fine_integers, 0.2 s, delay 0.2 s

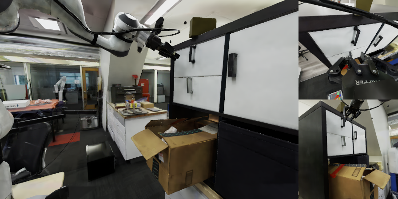R 702 64 665, 79 -35 -51, -38 -92 4, 41. Camera 256 -471 533, 47 87 -14, 88 -47 0
70221,6406,66519,25030,-4724,14190,4117

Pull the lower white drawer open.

71971,5368,56283,25559,-4767,14194,3283
